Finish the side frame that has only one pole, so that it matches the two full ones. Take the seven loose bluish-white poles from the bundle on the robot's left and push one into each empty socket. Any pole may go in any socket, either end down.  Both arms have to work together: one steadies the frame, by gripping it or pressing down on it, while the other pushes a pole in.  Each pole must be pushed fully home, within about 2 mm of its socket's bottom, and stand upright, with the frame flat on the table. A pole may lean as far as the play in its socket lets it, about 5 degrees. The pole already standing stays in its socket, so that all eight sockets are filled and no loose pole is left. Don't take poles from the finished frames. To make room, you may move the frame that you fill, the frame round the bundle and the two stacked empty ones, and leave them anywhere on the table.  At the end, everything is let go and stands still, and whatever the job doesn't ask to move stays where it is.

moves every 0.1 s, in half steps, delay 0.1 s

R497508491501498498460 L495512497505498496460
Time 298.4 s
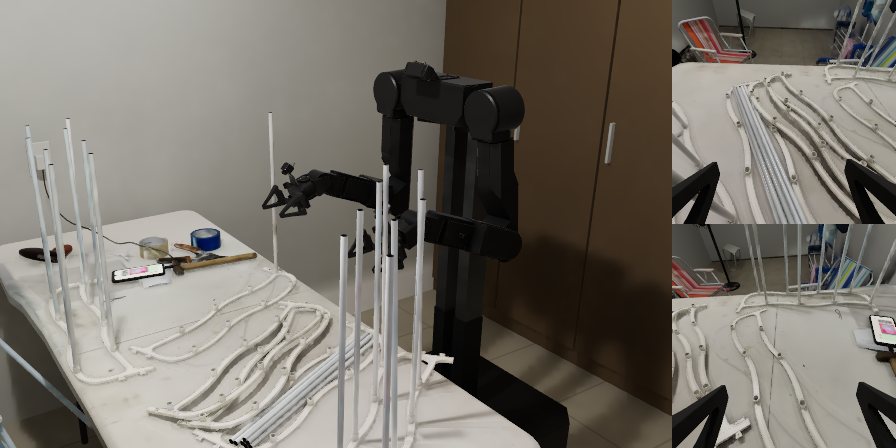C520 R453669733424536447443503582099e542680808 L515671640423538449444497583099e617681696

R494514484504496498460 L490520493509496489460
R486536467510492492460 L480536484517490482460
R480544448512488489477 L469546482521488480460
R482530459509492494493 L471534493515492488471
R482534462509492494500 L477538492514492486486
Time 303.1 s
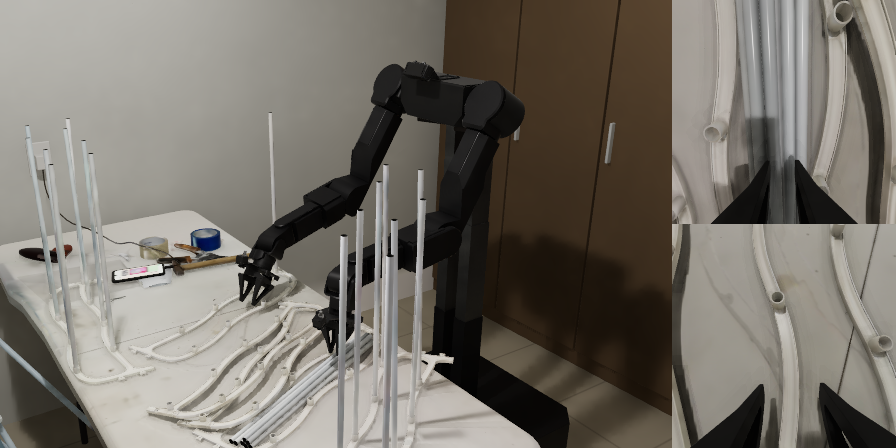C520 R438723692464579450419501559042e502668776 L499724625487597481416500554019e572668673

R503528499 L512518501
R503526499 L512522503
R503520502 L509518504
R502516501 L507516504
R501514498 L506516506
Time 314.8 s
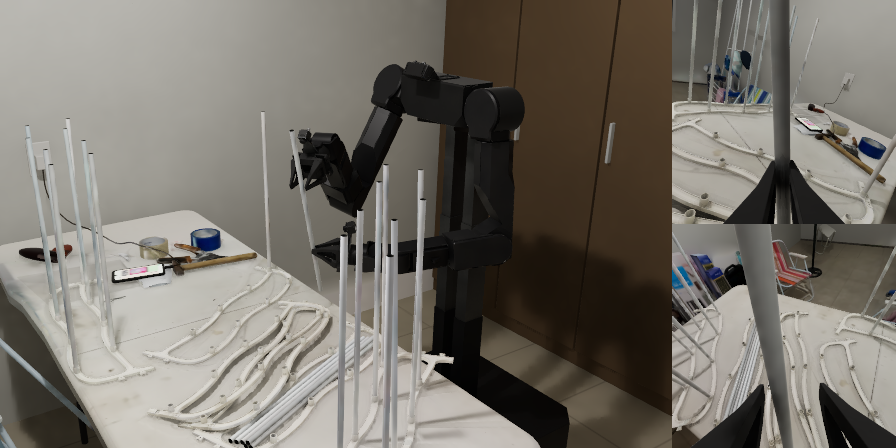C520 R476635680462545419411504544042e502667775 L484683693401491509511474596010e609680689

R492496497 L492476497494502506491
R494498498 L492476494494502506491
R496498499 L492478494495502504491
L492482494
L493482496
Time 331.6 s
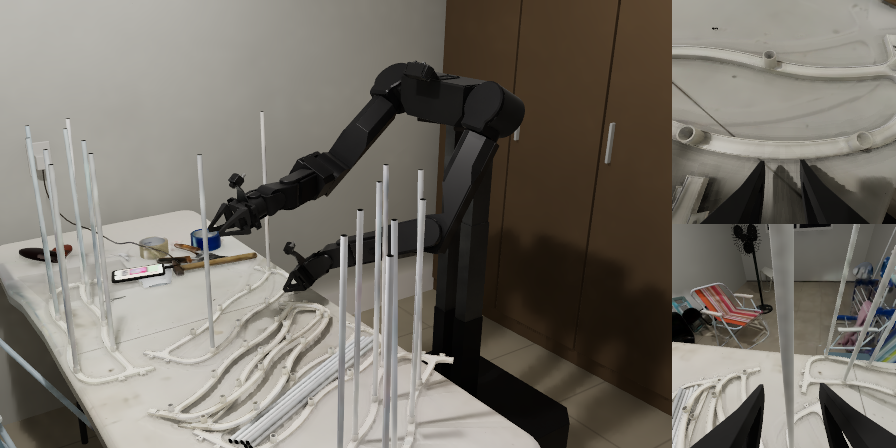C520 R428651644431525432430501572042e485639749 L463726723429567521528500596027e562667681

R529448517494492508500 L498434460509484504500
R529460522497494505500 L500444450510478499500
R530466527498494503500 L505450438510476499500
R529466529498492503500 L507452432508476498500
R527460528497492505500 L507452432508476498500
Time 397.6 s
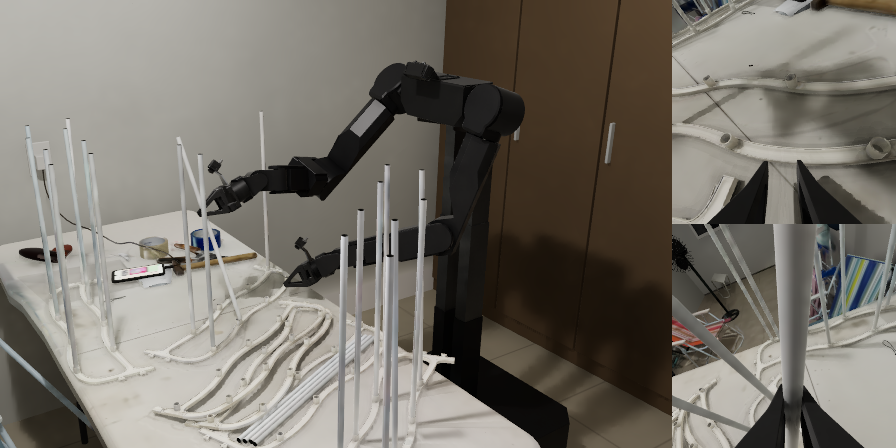C520 R410655685420536453461528588010e482650773 L462723725413550506519523595022e569673692

L481490504510520478500
L483496501510520478500
L483502503511518476500e451464469
L486514496509514479500e450464478
L487518501503518485500
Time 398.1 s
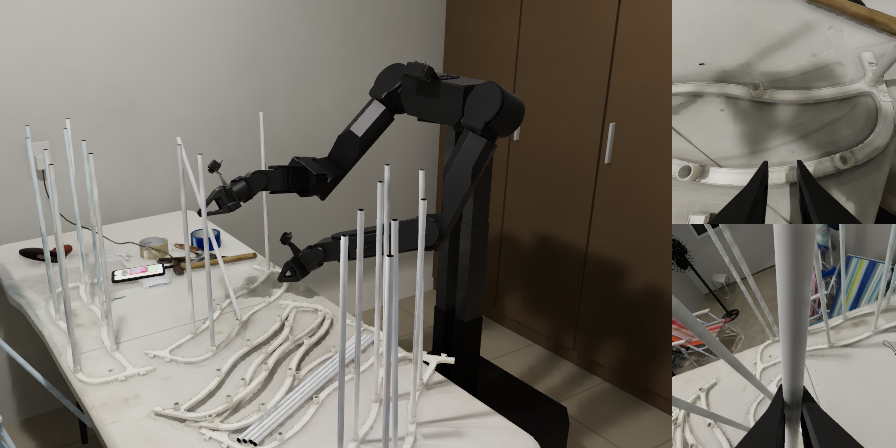C520 R410655685420536453461528588010e482650773 L458722730429564529540504591022e560667686

R501504503 L499534502505506489500
R501506506 L502540504
R500512507 L513540502
R500514507 L518534495497502493500
R498516506 L519526493497502493500
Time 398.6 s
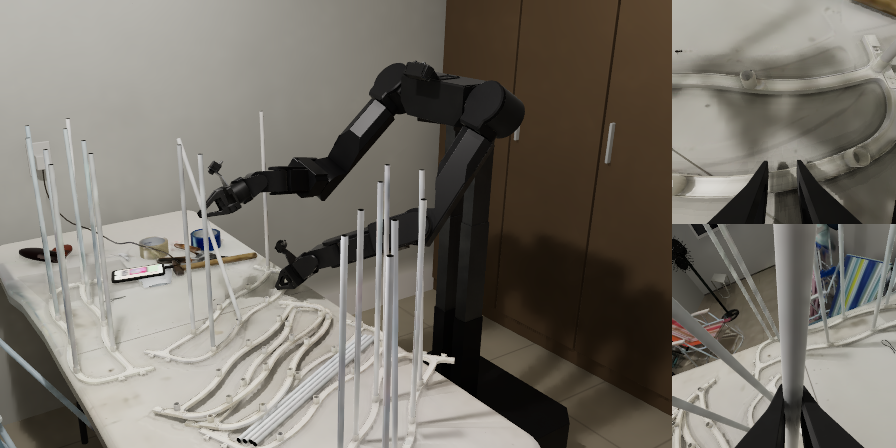C520 R410656686420536453461528588010e482651774 L457728729434567534545499590022e554663686

R496518507503502499491 L517522492496500495500
R492520509 L514518493
R488522511 L515518496
R511516498509502504491 L513516494e498496492
R536508483515502513491 L513516494e497494491
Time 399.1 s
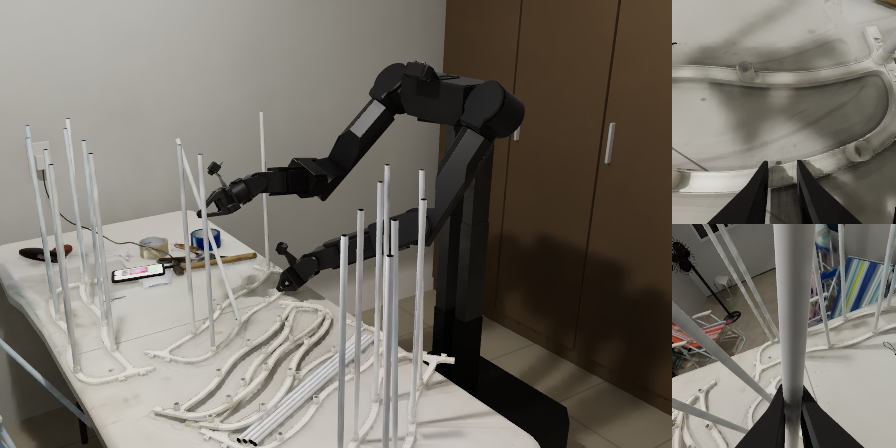C520 R409656687419535453461528588010e483651774 L458729729435568534544498590022e554663686

R564498459515496520491 L515518496495504497500
R579502447514494519491 L513516485
R576506447512496515491 L511514483
R572510450511494512491 L512514482
R567514454511494509491 L514514483
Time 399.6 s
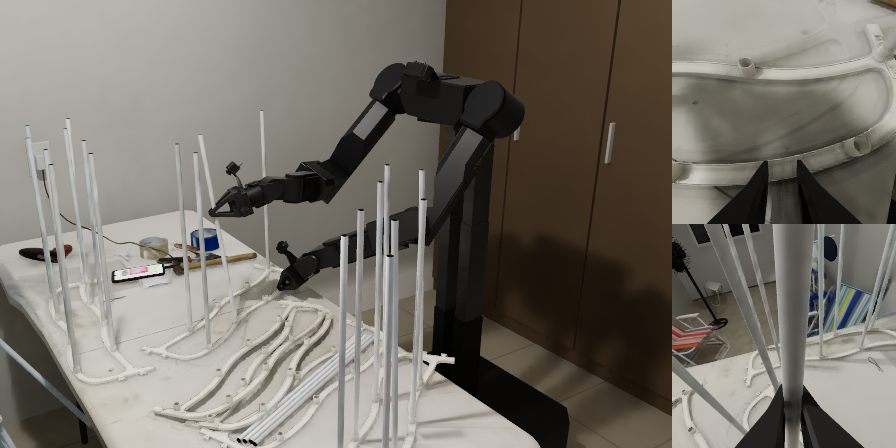C520 R419653682413526459460511591010e485652770 L458729731435568534546499589022e553662686

R562516457510494507491 L514514483
R553516461507496504491 L513512485
R538516472503496502491e521514480 L513512487
R533516476506496502491 L513512487
R529516481506498502491 L514512490
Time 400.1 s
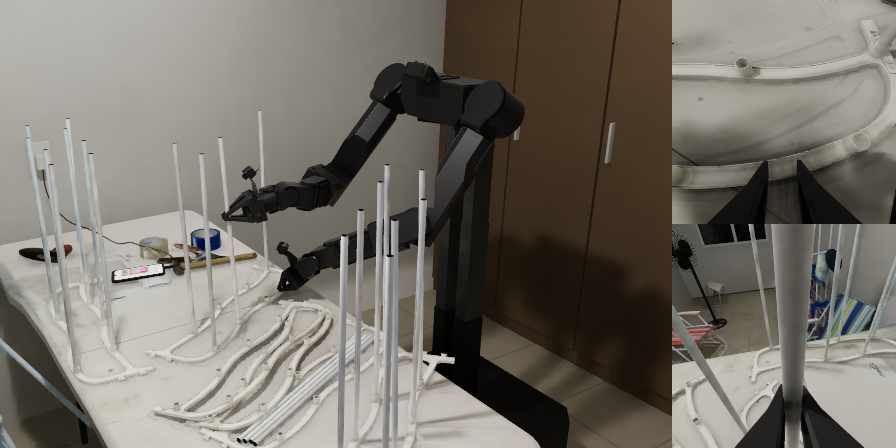C520 R427654676412521458458504591010e487653766 L458729729435568534546500589022e553662685

R528514480 L513512492
R528514480505498503491 L514512493e503498488
R526514479505498503491 L514512493e502498487
R522514481 L514512493
R515518488 L512512493
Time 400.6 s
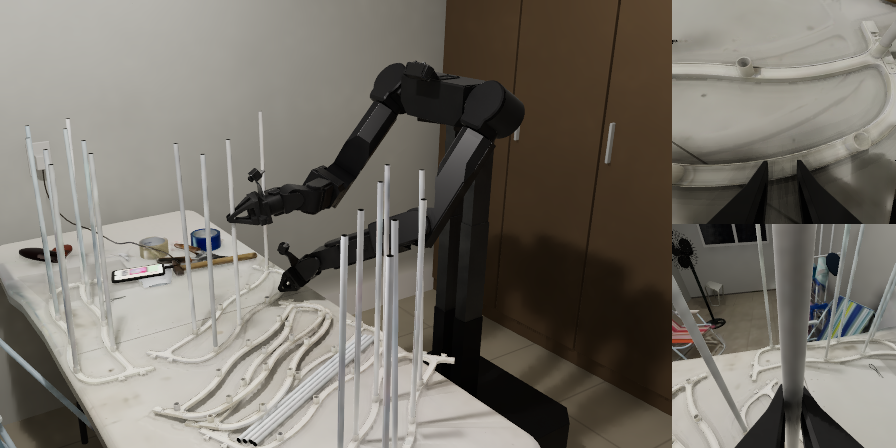C520 R431654674411520459458501591010e489654764 L459729729435568533545500589022e553662683

R510522492506498499491 L512512493
R512522493507498497491 L512512493
R512522493 L512512493
R510520492 L511512495
R510520492 L511512495
R509520494 L511512495
R509520494 L511512495
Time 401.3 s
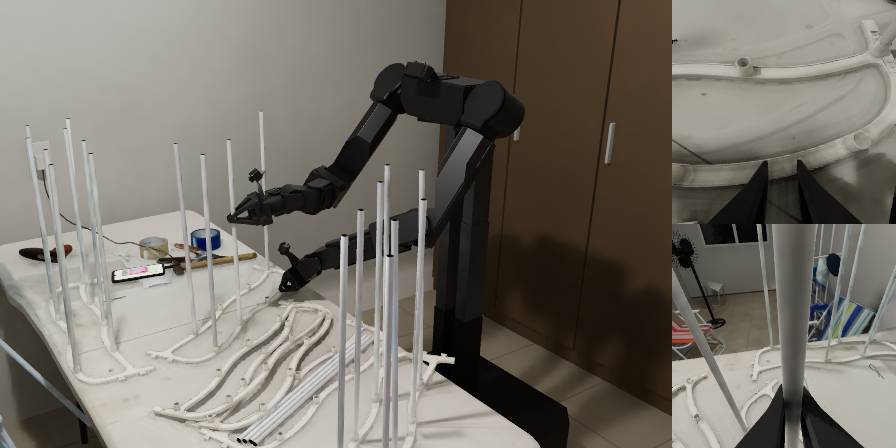C520 R431654674411520459458501591010e489654764 L459729728435568533546500589022e554662683

R508520496 L509512497
R504520498 L508512496
R504520498 L508512496
R504520498 L508512496
R504520498 L508512496
R504520498 L508512496
R504520498 L508512496
R504520498 L508512496
R504520498 L508512496
R504520498 L508512496
R504520498502500497533 L508510496501498498494
R504520498502500497533 L507508497501498498494
R513514502502500497526 L498496503502500501500
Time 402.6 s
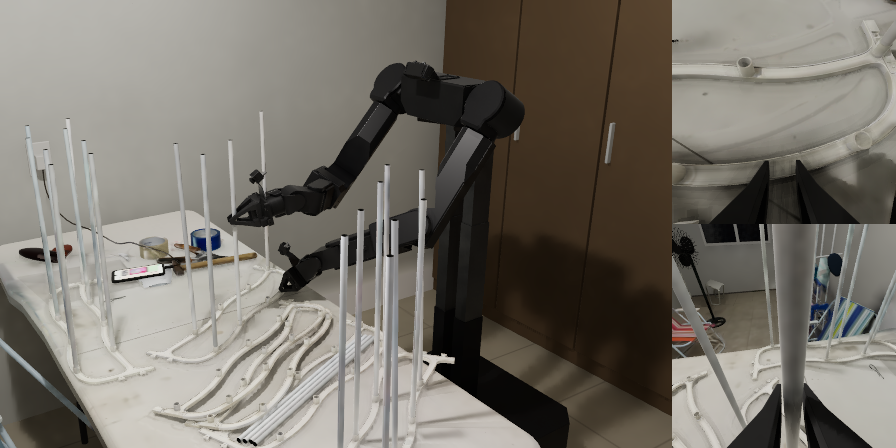C520 R432656674411521459458499591025e490654764 L460729728435568533546500589019e554662682

R518488502499498502507 L489484512505500503500
R533466508495498504500 L491458511
R547460520495498504500 L492432509
R550462519495494504500 L502424489508490506500
R542464521497492505500 L507416483513482509500
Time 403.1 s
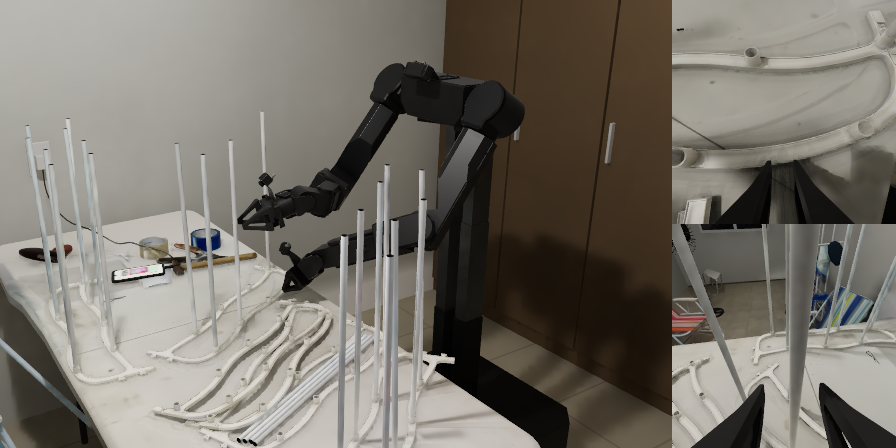C520 R440658676412526459457499590041e491656765 L462727724437572530544500590017e557663679

R527466518497494505500 L506428494513486509500
R522466514495492504500 L509440487516484508500
R522468514496490502500 L509442475519476508500
R519468515498490503500 L511448469516476508500
R520468513498490503500 L515454467514476507500
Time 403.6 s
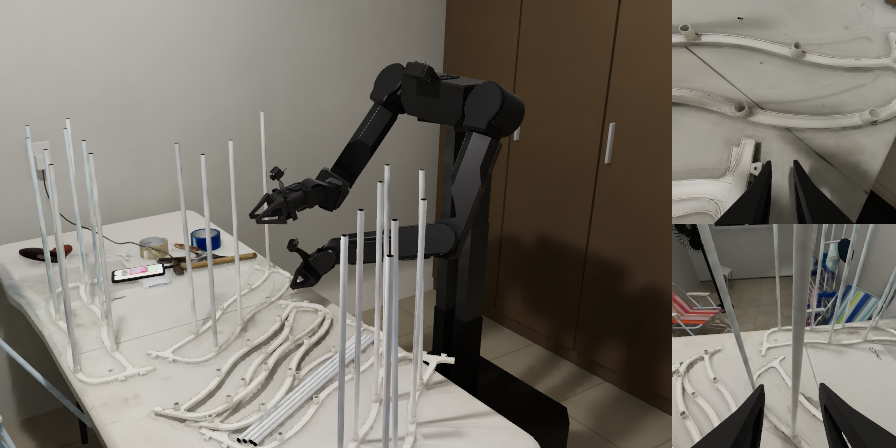C520 R447655679416527454452499588041e490657771 L469721713433571523526494596017e571668673

R523468513498488503500 L512450465516476508500
R520468513498490503500 L508446470517478511500
R519468515498490503500 L511452462514476507500
R522468514497488501500 L512452460517474507500
R522470514497490501500 L509450465515476510500
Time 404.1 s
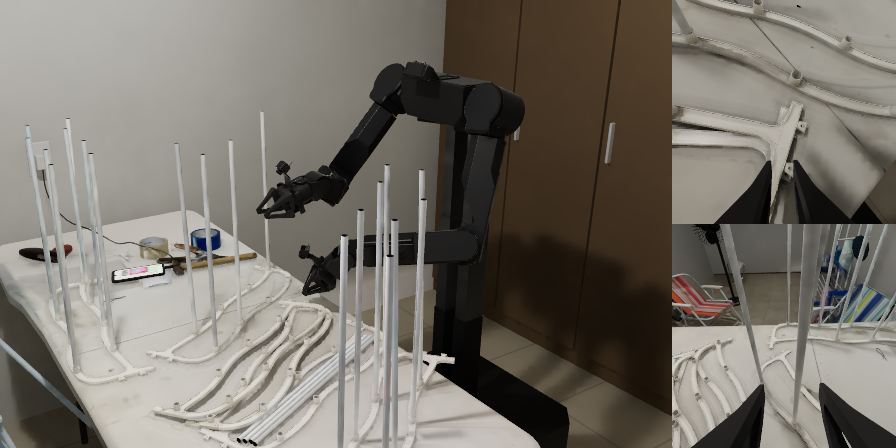C520 R452653681420530447444498583041e488657776 L478719700431571513504485599017e584671670

R522470514497490501500 L511452459513476509500
R523472513497488501500 L515454457514474507500
R520472513496490502500 L511454459513476509500
R522474514497490501500 L512458457513474509500
R525474512498488499500 L514462454514472507500
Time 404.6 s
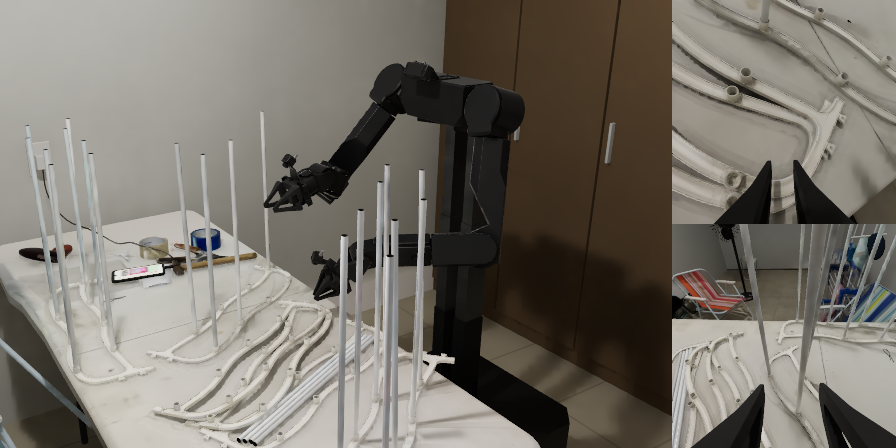C520 R456650684425532442439499579041e486656781 L485716687430571504484479596017e594673669

R522472514498488499500 L511464462514476507500
R520472516497488501500 L513468456512476508500
R523472516497488501500e496500524 L513470451513472509500
R524474514497490501500e499500519 L514472454512474508500
R522472514497490501500 L515474452513474506500
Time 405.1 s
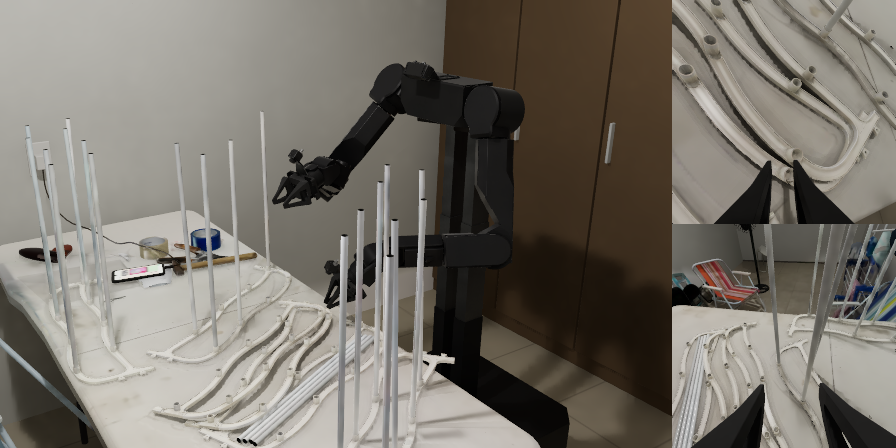C520 R463648686433536435430499572041e485655785 L495716672432573493460471587017e603674670

R518468517497490501500 L515472450513472506500
R515468517497490501500 L511472452510476507500
R519466515496490499500 L512474453512476508500
R520466516497490501500 L516476448512472508500e514508522
R519466515497490501500 L513476451510474507500e512508522
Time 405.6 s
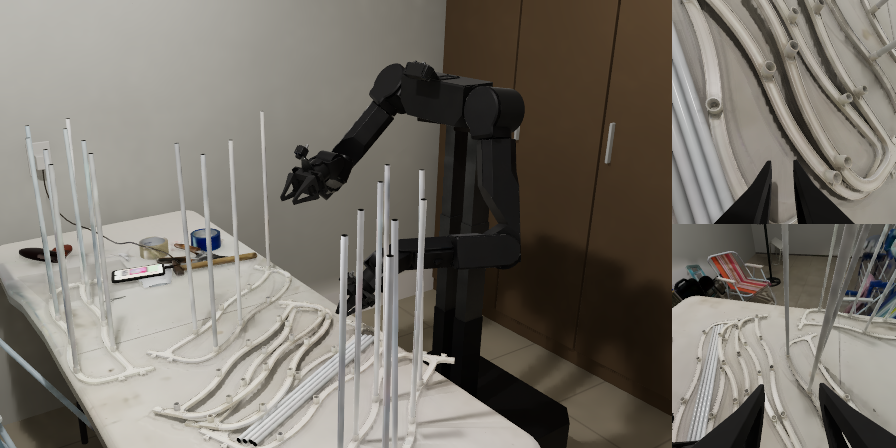C520 R469646689440539431425500566041e484655789 L503716658436575484442465573017e609674670

R519466515496488499500 L512480453512472508500
R519466515496488499500 L510478453512472508500
R516464516496492502500 L509478458512474508500
R519462515496490502500 L509488465512478508500
R522464514496488502500 L510496468510480507500
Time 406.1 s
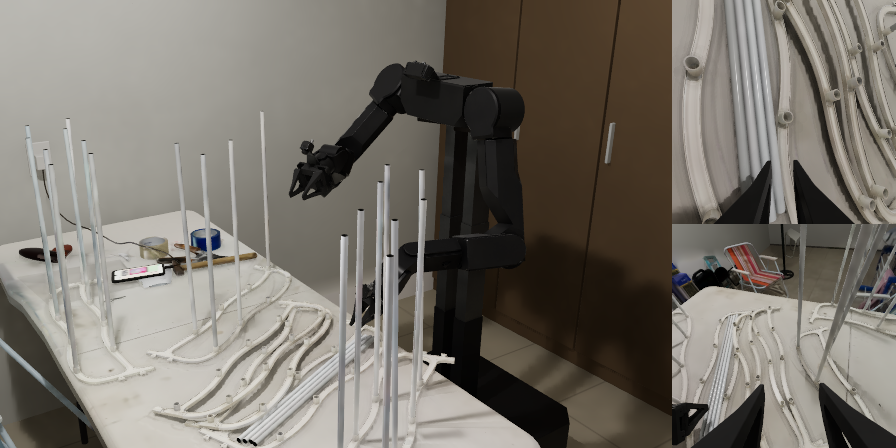C520 R475644691448543426419501559041e483653792 L511716644441577476427462556017e613674672

R516466516496490502500 L506498473506482506500
R514466514494492501500 L503510488506490506500
R514464514496492499500 L499518502506496506500
R513464513496492502500 L499522504504496505500
R506464509495494504500 L495512504504496505500
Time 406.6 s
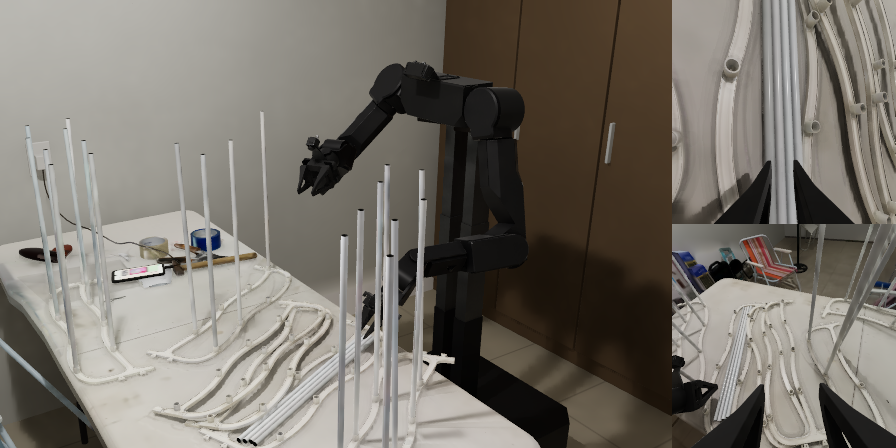C520 R480643694455546423415503552041e482652795 L516720638443578474423460549017e615675673

R506466509495494504500e497496508 L488504507504498505500
R506464509493494503500e497496508 L483500510503498507500
R507466512494496501500 L483502510503496507500
R511474512497494501500 L484504513503498507500
R505474511495496504500 L482500517504498508500
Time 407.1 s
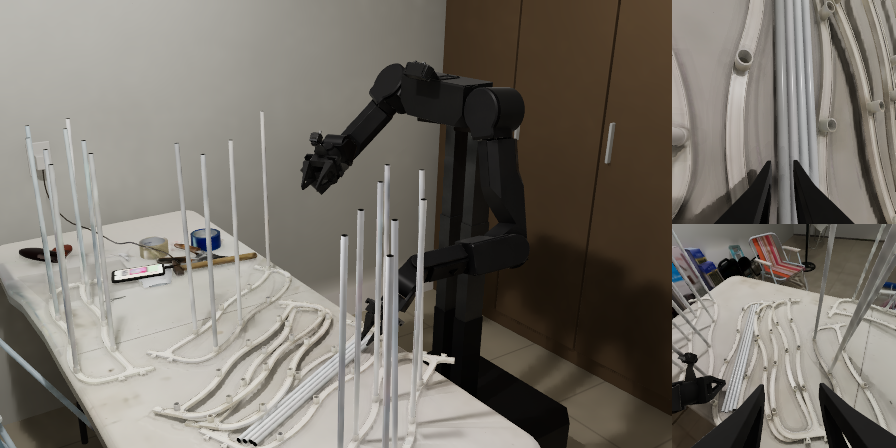C520 R483640695460547421412504547041e481652796 L517724638443578473422461549017e616675674

R503474509495496504500 L483498515506498506500
R503472509496496502500 L480496515504498508500
R502474508494498501500 L479492513503496507500
R497474505492500504500 L479490513503496507500
R495476504495500504500 L478488514504498508500
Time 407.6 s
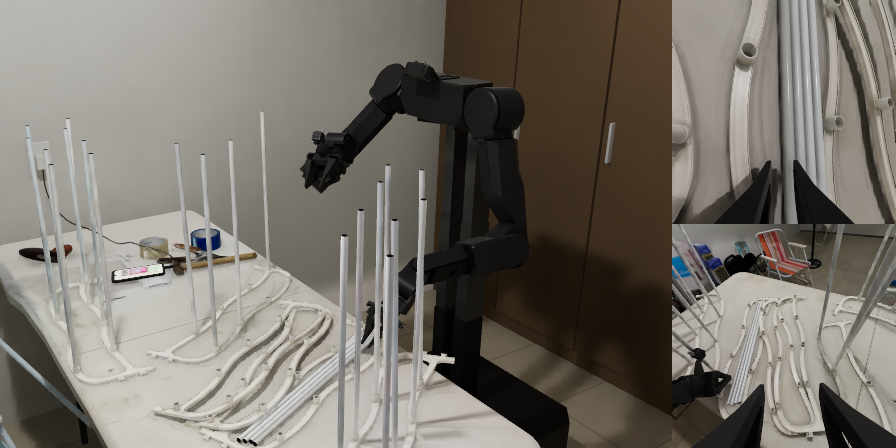C520 R485640696462548421411504545041e481651797 L518726638444578473422461549017e616675674

R495478504495500504500 L478488514504498508500
R495478504495500504500 L478488512503498507500
R497478505495500504500 L478490514503498507500
R497480505 L482490512503500507500
R496486502 L488492504
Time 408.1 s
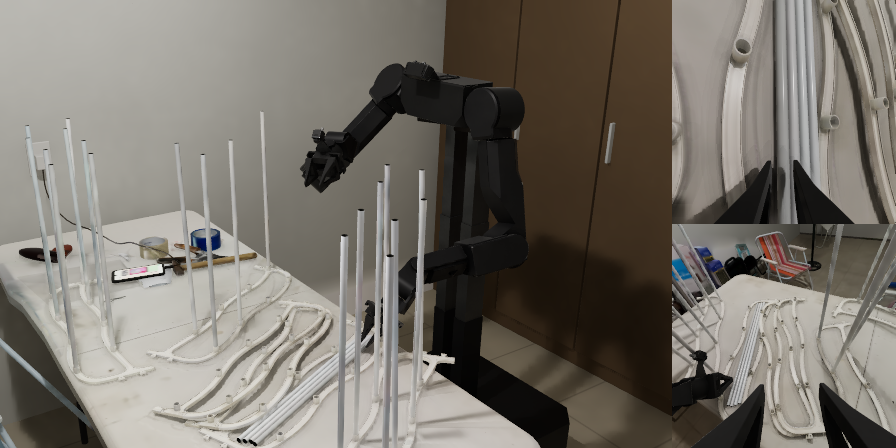C520 R485638696462547420411504545041e481651797 L517726639443578473422459548017e615675675

R497492501 L494494498
L496494499
L497496501
L496496502
L497496501
L497498501
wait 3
L502506501
L503514502
L507524504
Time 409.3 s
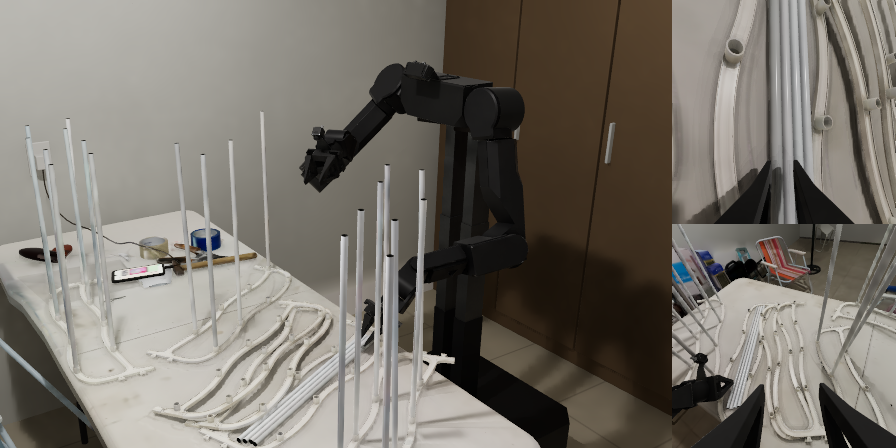C520 R484637696462545419411504545041e480651798 L516725639441576474423457548017e615676675

L508528506
L511528505502498494500
L513528506502498494500
L510528507
L512526508
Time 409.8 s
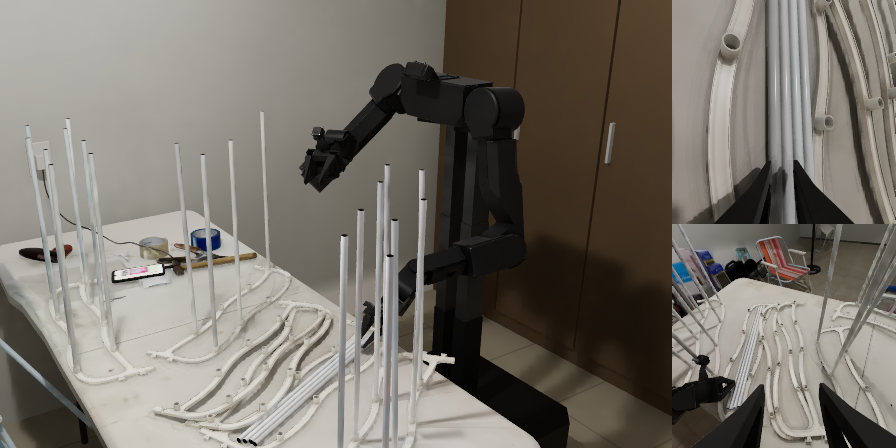C520 R484637696462545419411504545041e480651798 L515727640440576473423457548017e615676676

L513524509
L513524509
L515524510
L515524510
L514520507
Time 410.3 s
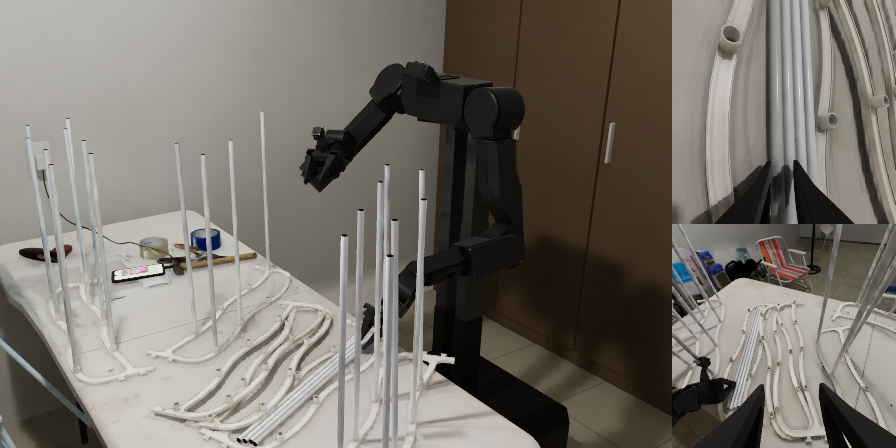C520 R484637696462545419411504545041e480651798 L515728640440575473423457547017e614676677

L513518506
L512518508
L512518508
L510514507
L505508503
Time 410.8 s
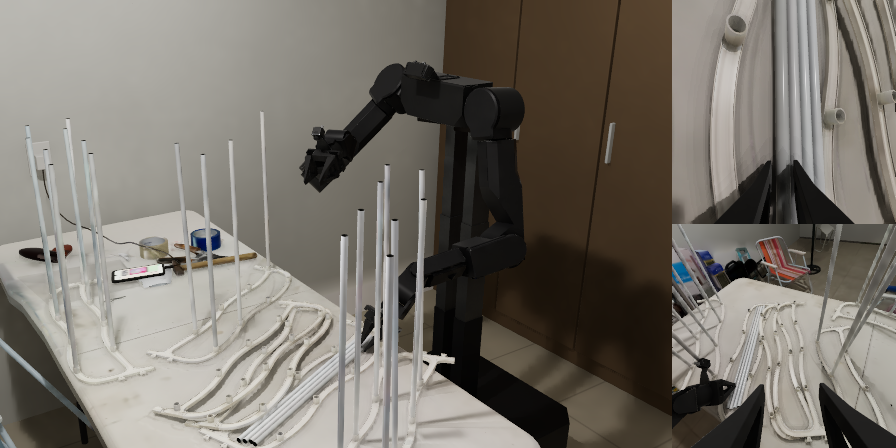C520 R484637696462545419411504545041e480651798 L516730641441576473423457547017e615676677

L503508502
L503506502
L503506502
L503506502
L503506502
L503506502
L503506502
L503506502
L503506502
L503506502
L503506502501500498483
L503506502501500498483
L504504501501500498491
L504504501501500498491
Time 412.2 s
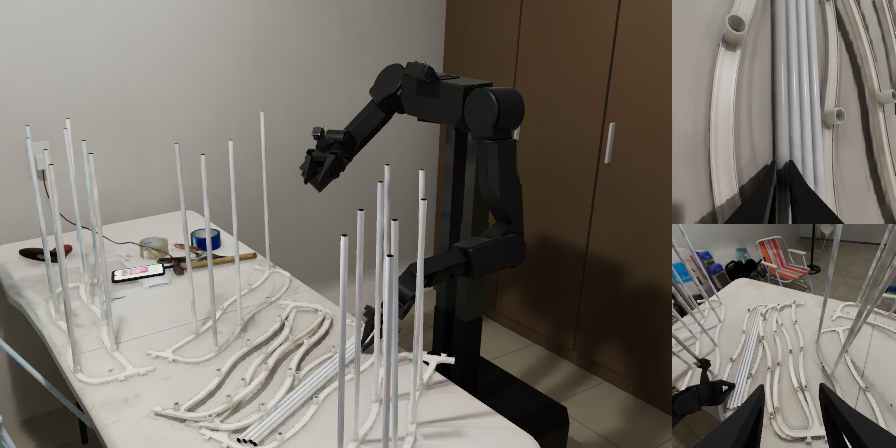C520 R484637696462545419411504545041e480651798 L516730641441576473423457547010e615676677

L504504501501500498491
L504504501
L503502499
L501492496
L497484493500500500491
L495468489
L491454484
L487432484494502506491
L484412484490502508491
